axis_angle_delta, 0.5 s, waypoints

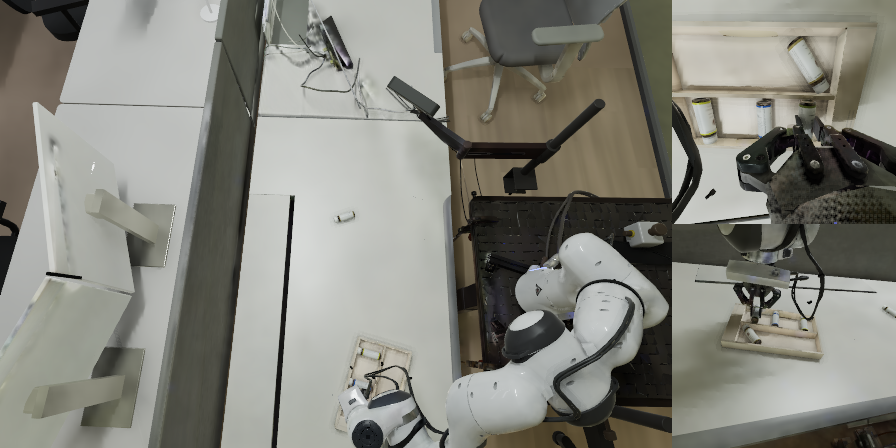R 574 345 41, -1 -1 -100, 26 97 -1, 23. Camera 649 151 1325, 0 -30 -95, -100 -1 0

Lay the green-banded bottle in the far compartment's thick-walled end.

position: 0.6 0.2 -1.8; rotation: 0.22 -0.97 0.09 0.8; gripper: 0.0
